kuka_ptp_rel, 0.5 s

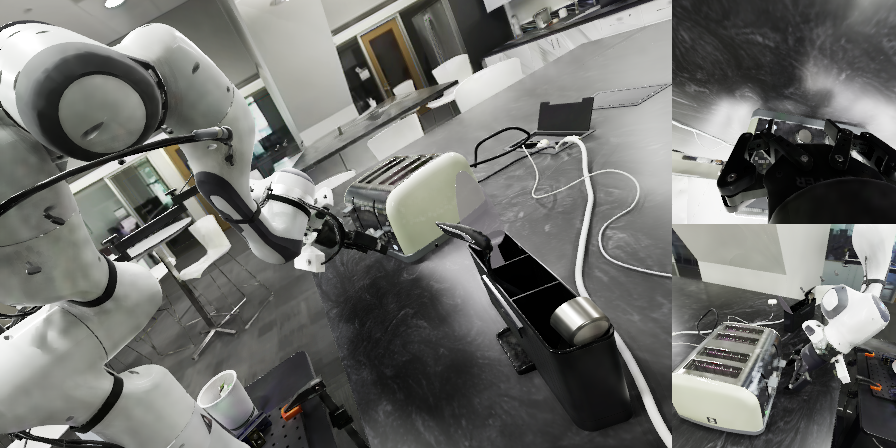R joints -44 36 71 -141 -114 139 99, 478 256 42, 58 4 -82, -24 96 -12, 87. Camera 311 -536 407, 13 94 -30, 84 -27 -47

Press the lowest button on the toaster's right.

PTP_REL {A1 0.45, A2 1.24, A3 -1.20, A4 1.05, A5 -0.82, A6 -0.08, A7 -0.68}
GRIP(87.6)
